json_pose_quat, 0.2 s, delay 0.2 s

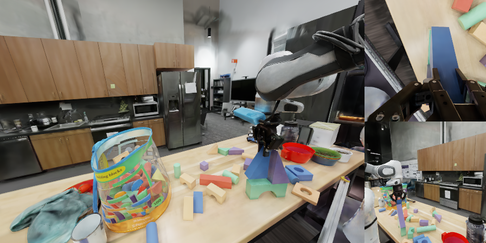R 290 69 213, 0 -1 -100, 84 -55 0, 27. Camera 113 560 475, 80 -54 -27, -57 -82 -7
{"arm": {"position": [0.290, 0.069, 0.213], "rotation": [0.004, 0.880, 0.475, -0.002], "gripper": 0.027}}

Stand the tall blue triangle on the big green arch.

{"arm": {"position": [0.282, 0.065, 0.187], "rotation": [0.003, 0.879, 0.477, 0.000], "gripper": 0.000}}
